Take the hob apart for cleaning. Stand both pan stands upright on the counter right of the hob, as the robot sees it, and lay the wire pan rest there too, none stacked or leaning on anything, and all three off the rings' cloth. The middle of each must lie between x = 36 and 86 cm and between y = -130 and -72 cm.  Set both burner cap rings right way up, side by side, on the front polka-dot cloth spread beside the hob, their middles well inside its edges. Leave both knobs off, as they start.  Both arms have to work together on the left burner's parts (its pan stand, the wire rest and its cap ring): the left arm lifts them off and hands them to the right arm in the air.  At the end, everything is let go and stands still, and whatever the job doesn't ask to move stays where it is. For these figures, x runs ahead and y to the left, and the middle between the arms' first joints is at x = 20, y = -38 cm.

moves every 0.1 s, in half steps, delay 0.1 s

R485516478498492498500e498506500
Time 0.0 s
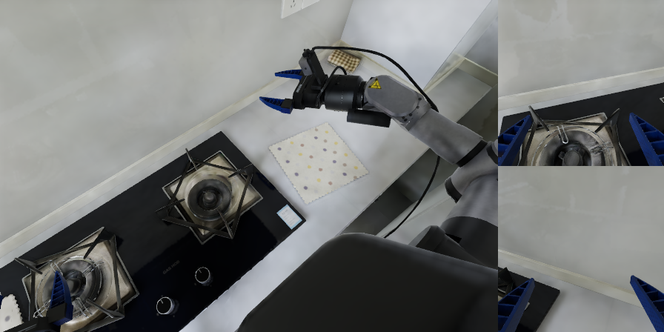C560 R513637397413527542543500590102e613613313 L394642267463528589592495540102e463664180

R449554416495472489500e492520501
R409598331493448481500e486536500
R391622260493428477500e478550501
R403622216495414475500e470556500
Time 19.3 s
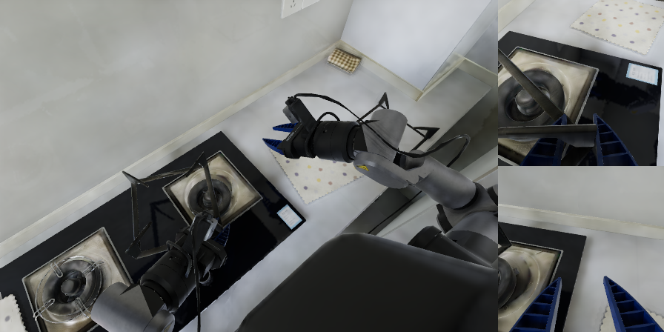C560 R509648362431554548557500582045e615629301 L486665308541554573587498452027e437652199

R450492485500488500500 L537486538
R455498492502490500500 L532488533
R458504494500492500500 L530488531504502503490
R464508499 L526488528
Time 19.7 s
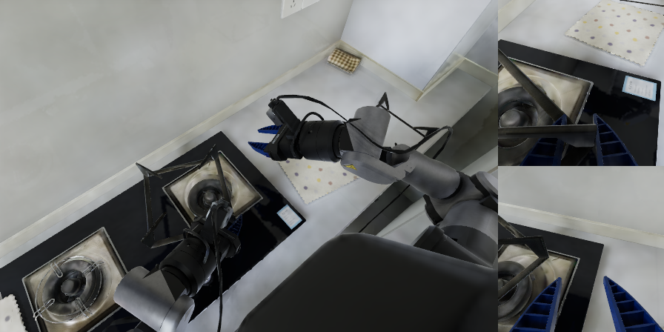C560 R502648360428554544552500585045e611629306 L492665313542554573587498451027e441654206

R467508503500496500500 L522486527
R471510504 L519488525
R475510507 L517490523504502501490
R485506504 L510490516
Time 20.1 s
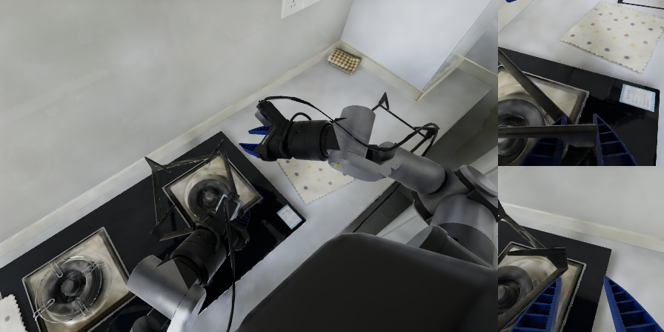C560 R496650361428554543551500586045e606631310 L496665316542554572587498450027e443655211

R488506502 L510488516
R485506504 L514486516
R488506502 L510486516
R490504503 L506488513
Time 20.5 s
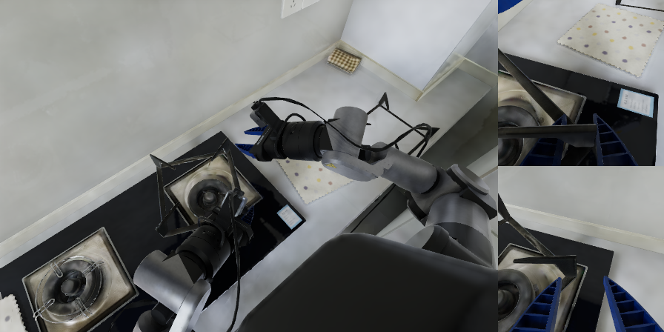C560 R494652362427554543551500586045e604632311 L499665318543554572587498450027e445655213

R489504505 L506490515
R491504505 L508488513
R491506505 L508488513
R489506505 L508488515
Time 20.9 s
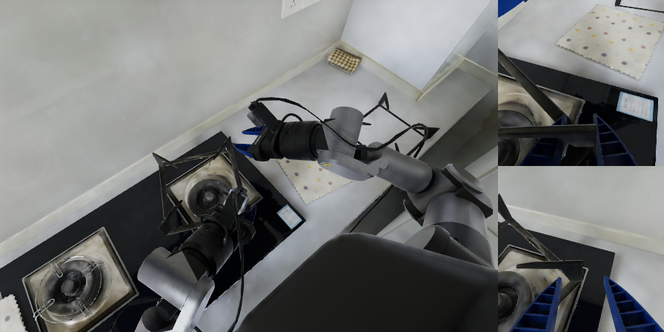C560 R492653363428554543551500586045e603632311 L500665319543554572587498450027e445655215

R492504501 L504488513
L501488508
L499490506
L499490508
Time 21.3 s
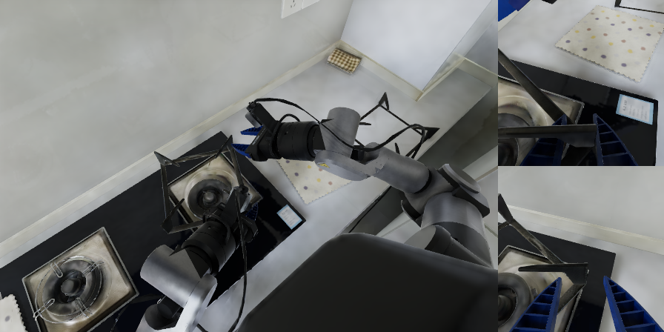C560 R492653363427554543551500586045e602633311 L500665320543554572587499450027e446655216

L499488508
L499488506
L501490506
L501494504
L500496502
hold
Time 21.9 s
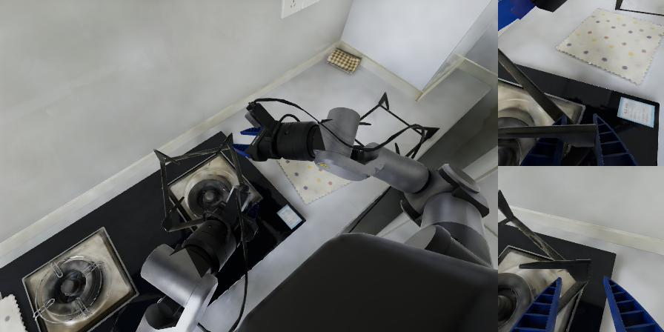C560 R492653363427554543551500586045e602633311 L501664320543553573587500450027e446655216

hold
R496506501
R493512505
R487522506498498500500
R485526508
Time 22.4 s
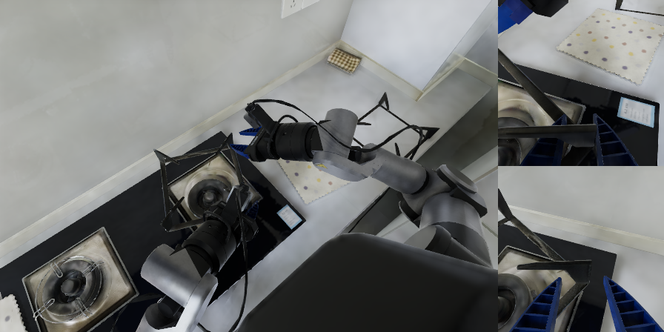C560 R490655364427554542550500586045e600634311 L501664320543553573587500450027e446655216

R483526508
R480524509
R480520509
R483518508
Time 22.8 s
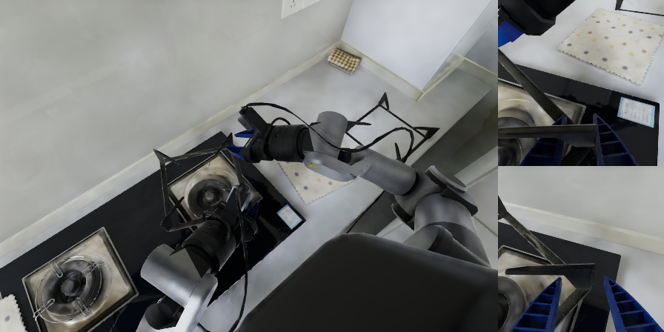C560 R486661366427554542550500587045e597637312 L501664320542553573587500450027e446655216

R491510505
R491508505
R489508507
R491508505
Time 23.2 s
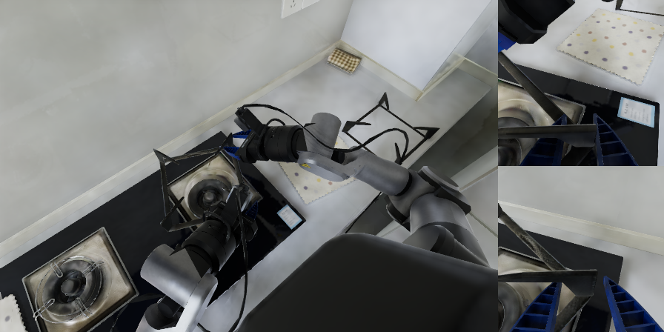C560 R484662367427554542550501587045e594638312 L501664320542553573587500450027e446655216

R493506505
R491508507
R493506503
R493506503
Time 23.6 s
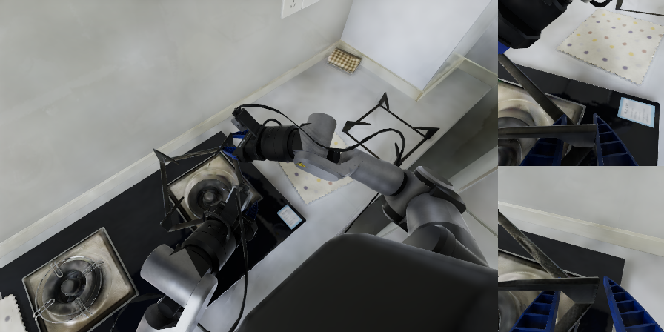C560 R482664367427554542550501587045e593638312 L501664320542553573587500450027e446655216

R491506505
R493504503
hold
hold
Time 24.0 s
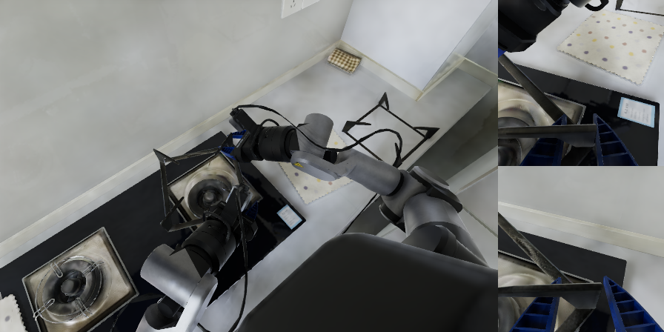C560 R481664368427554542550501587045e592639313 L501664320542553573587500450027e446655216

hold
R500500500498500498460
R500500500498500498460
R502500500500500500469
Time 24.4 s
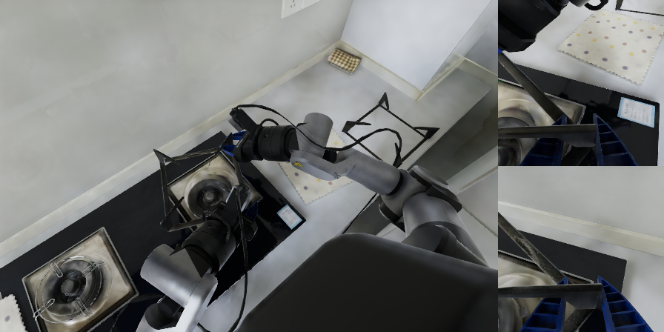C560 R481664368427555541550501587027e591639313 L500664321542553573587500450028e446655216

R502500502500500500473
R502500502500500500473
R502500502500500500473
hold
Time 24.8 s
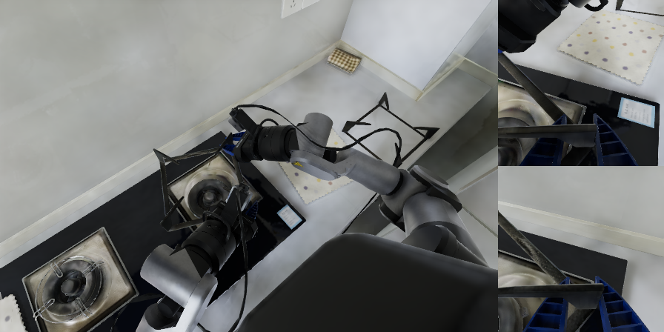C560 R481664368427555541550501587027e592639313 L501664321542553573587500450028e446654216

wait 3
L500500500500502500519
L500500500500502500519
L500502500498500500516
R495494495 L501508496
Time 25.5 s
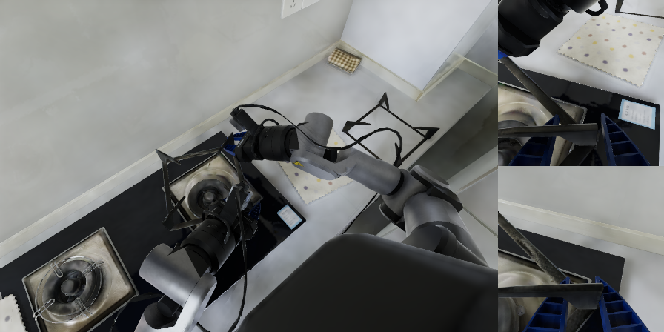C560 R482665369428555542550500586027e592638313 L500663321543553574586500450045e446654216

R495494495 L502506498
R496494497 L502504498
R498496498 L502504498
R501498506 L499498494
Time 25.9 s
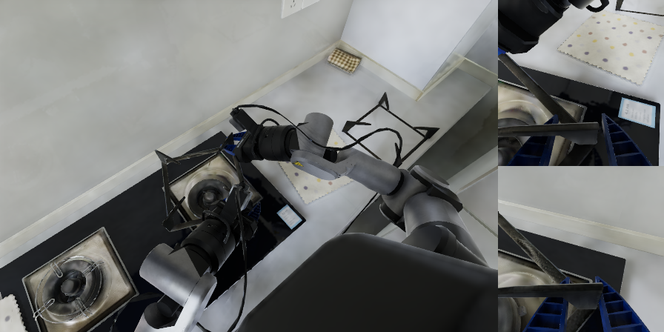C560 R482665368427555542550501587027e592638313 L500663321543553573586500450045e445654216

R506500513 L495494489
R517500525 L488488484
R520500531 L485486480
R533502541500504498490 L482482473
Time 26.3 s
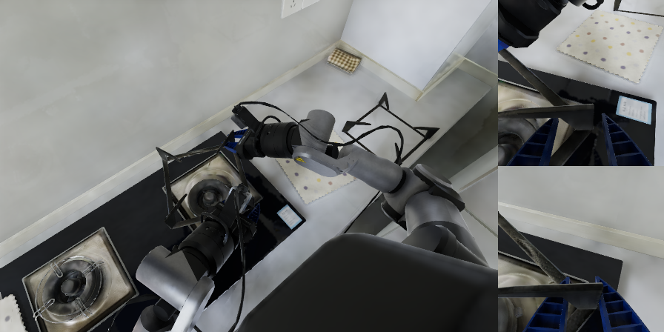C560 R483664372427554541549501587027e593637314 L499661318543553573586501449045e444653215

R542502548500506498490 L478478467
R552502550500510498490 L469474463500496500500
R558502547500514500490 L461472464500494500500
R563502539500516500490 L449482473498490498500
